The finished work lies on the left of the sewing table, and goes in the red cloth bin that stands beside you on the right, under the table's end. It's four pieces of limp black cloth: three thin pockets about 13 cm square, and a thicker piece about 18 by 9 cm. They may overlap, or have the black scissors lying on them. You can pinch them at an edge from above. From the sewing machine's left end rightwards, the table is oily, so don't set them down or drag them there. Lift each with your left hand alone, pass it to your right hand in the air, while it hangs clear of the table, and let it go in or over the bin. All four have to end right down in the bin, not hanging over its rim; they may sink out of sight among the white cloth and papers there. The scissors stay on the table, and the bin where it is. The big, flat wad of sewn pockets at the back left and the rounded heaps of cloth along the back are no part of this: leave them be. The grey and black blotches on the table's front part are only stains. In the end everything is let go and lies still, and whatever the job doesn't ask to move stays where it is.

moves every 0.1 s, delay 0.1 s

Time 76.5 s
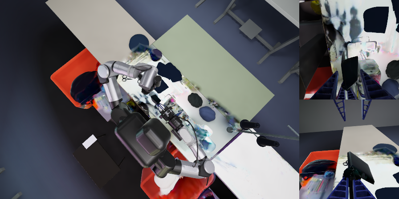C581 R516754282433510574574505567009e590731170 L502737304501600501574499567039e441685324

R535501454501502498492 L507534508501500502500
R535501454501503498492 L509544510502500502500
R534503453499504498492 L509553511502500503500
R534504453497506497492 L511557511501500503500
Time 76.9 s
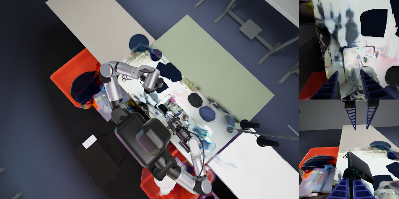C581 R531754263435511575576502565009e582727145 L506752309500600504574497567039e443689326

R532505453496507497492 L511559512501500504500
R532506452495508497492 L510559513502500504500
R533508450494510497492 L511559513502500503500
R537509444493513496492e436491456 L511559513501499503500
